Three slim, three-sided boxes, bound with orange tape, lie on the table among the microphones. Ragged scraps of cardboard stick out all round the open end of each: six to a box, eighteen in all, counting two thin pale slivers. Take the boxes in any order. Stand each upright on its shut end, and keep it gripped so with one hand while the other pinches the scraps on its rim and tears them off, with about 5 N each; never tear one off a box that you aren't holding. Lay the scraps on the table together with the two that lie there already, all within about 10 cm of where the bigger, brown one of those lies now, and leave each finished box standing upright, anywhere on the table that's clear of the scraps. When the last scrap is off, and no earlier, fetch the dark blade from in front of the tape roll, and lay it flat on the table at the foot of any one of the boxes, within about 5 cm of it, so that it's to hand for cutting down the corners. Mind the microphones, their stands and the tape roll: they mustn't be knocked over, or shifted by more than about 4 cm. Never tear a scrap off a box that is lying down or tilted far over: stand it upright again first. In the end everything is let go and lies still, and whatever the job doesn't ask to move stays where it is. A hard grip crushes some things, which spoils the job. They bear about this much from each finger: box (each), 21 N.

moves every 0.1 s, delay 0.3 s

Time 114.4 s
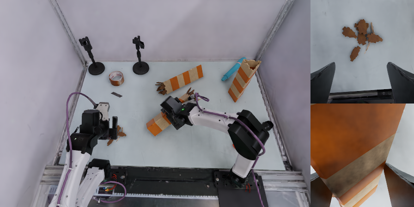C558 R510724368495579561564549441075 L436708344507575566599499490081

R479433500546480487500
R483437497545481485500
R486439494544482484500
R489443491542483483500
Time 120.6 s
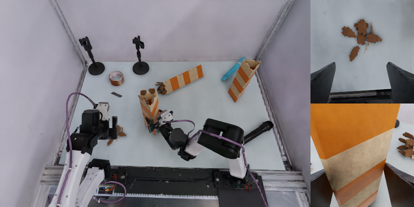C558 R489708364447489584584498553075 L437707344507575566600497493078

R500507499500500499511 L535426497493466469488
R502514497494497495510 L536429500493466469488
R503520494489495491500 L536432503493465470488
R503519491487492490500 L544444512492467473489
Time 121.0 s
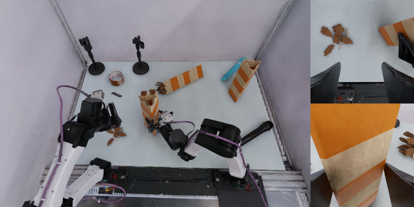C558 R489710364447489584585498553085 L450681346515572567593466515061

R505512489486491491500 L550456520491468477492
R503512493490488494500 L546480522491476486500
R502519498493486496500 L539497520491483493500
R502527500494490495500 L518504510494488498500
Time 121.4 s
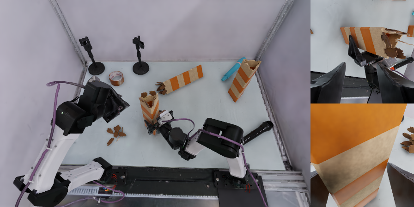C558 R488711364443495582582498557085 L464661348520570568575444535046

R503531499494495494500 L503498501498492499500
R501526493494497495500 L495492497501495500500
R502520493495499496500 L493494496501497501500
R502516493496499497500 L494495496
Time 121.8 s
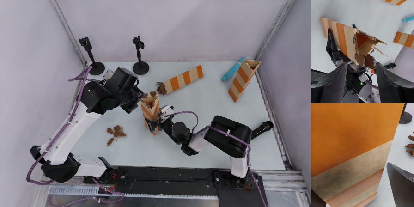C558 R489711366436498577577499564085 L478661355516576563565444551044

R502515494496499497500 L494496495
R503515494496500497500 L495496496
R503515494496500497500 L496498497
R503515494496500497500 L497500499
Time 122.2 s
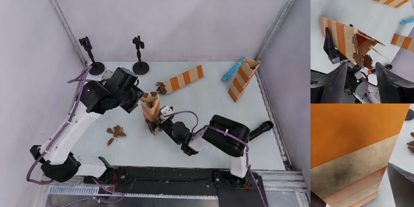C558 R488712366435499576576499565085 L478659355515576564563443553044

R503514495497500497500
R501511496497499497500
R500506497
R499502498
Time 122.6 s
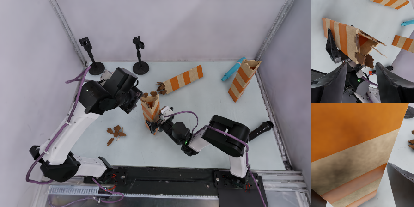C558 R489714365435501576576499565085 L477659355514576564563444553044

hold
R499497499
R500497500
R500497500
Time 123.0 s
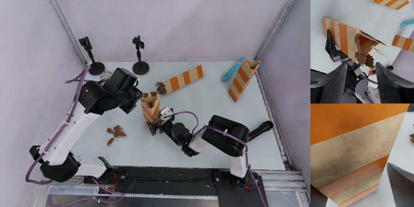C558 R489717365435505576576499565085 L476659354514576564563444553044

R500496501
R500496501
R500496501
R500496501
R500496501
R500497501501501501494
R500496501501500501494
R500497501501500501488
R500497500501500501488
R500497500501500501488
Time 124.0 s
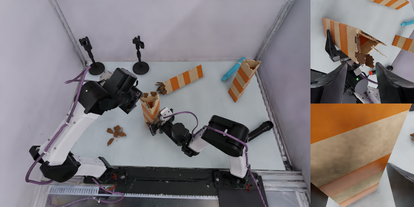C558 R489717364435505576576499565080 L476659354514576564563444553044

R500497501501501501488
R500497500501500501494
R500497500501500501494
R501508499499500498494
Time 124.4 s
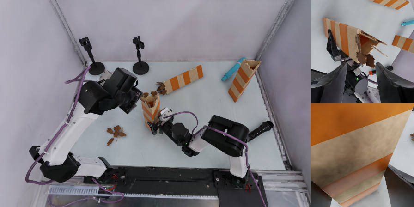C558 R489717364435505575575499566073 L476659354514576564563444553044

R503519497497500494504
R503519497497499495500
R503518498497499495500
R502518497497500495500
R503518498497500495500
R503518499497500494500
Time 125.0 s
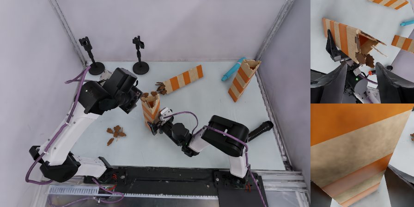C558 R489717364435505575575499566073 L477659355514575564563443553044

R502518498497500494500
R502518498497500495500
R502518498497500495500
R502517498497500495500
R502517498497500495500
R503517498496500494500
R502517498496500494500
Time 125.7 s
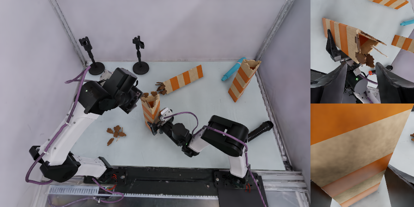C558 R489717364435505575575499566073 L477659355514575564563443553044

R502516498496500494500
R502516498497500494500
R502515498497500495500
R502515498497500495500
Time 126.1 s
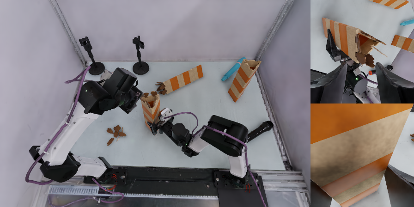C558 R489717364434504575575499566073 L477659354514575564563443553044

R502514498497500495500
R502514498497500495500
R502515498497500495500
R502515498497500495500
R502514498497500495500
R502514498497500495500
R502515498497500495500
R502515498497500495500
R502515498497500495500 L505508506
R502514498497500495500 L510516513501501499500
R502514498497500495500 L511524516500502500500
R502515498497500495500 L510526516499503500500
R502515498497500495500 L504522516499501500500
R502514498497500495500 L501522514499500500500
R502515498497500495500 L499513510500498500500
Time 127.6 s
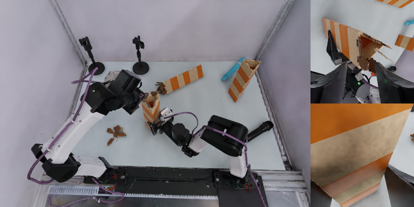C558 R489717364434504575575499566073 L479665356514577562565446553044

R502515498497500495500 L497503506501496500500
R502514498497500495500 L498494505502497499500
R502514498497500495500 L497494504502497499500
R502515498497500495500 L497494504502497499500
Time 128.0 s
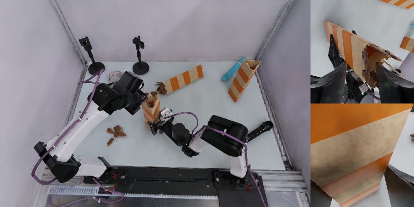C558 R489717364434504575575499566073 L479672359513579561566448554044

R502515498497500495500 L497494504502497499500
R502515498497500495500 L497494504502497499500
R502514498497500495500 L497494504502497499500
R502514498497500495500 L497494504502497499500
R502515498497500495500 L498494504502497499500
R502515498497500495500 L498495503502498499500
R502515498497499495500 L499498502
R502514498497500495500
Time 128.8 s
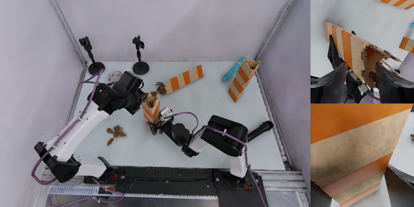C558 R489717364434504575575499566073 L479672360512578561565447554044

R502514498497500495500
R503514499497500495500
R502514498497500495500
R502514498497500495500
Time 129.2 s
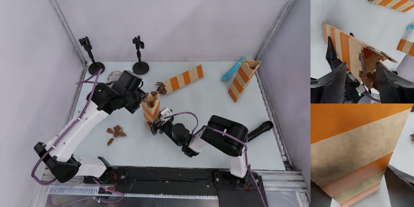C558 R489717364434504575575499566073 L479671361512577562564446555044

R502515498497500495500 L500501499500500500460
R502515498497500495500 L499501499499500501460
R502514498497500495500 L499501498499500501469
R502514498497500495500 L500501499
R502514498497499495500
